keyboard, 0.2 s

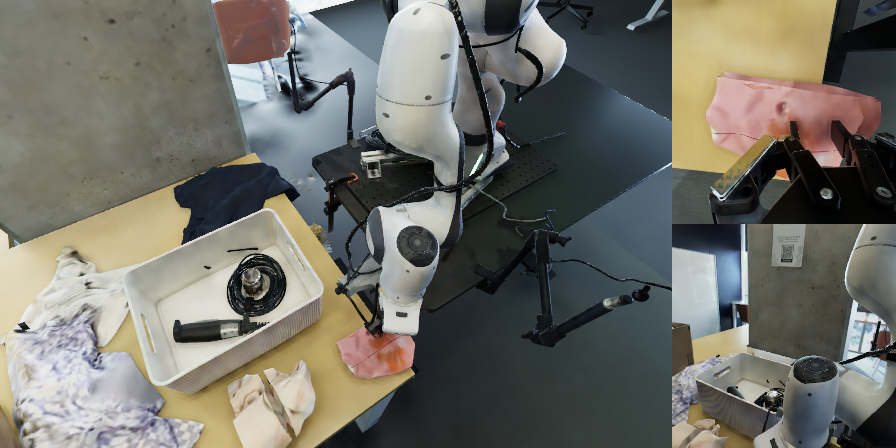R 120 812 299, -4 100 -3, 78 5 63, 40. Camera 868, 0 80 60, 100 0 0

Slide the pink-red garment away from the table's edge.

> f6
